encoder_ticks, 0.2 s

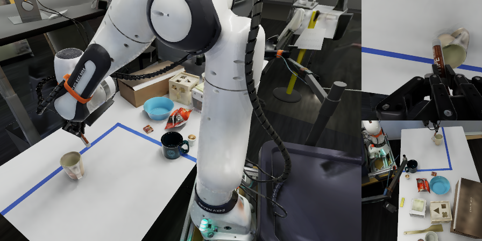R joints 5 -1 -16 -141 -2 156 -4, 100 535 226, 5 25 -97, -100 9 -2, 17. Camera -412 -4 797, 75 20 -63, 26 -97 0
2107,2041,1867,448,2023,3818,2001,17

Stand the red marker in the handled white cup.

2132,2127,1896,508,2062,3886,2035,0
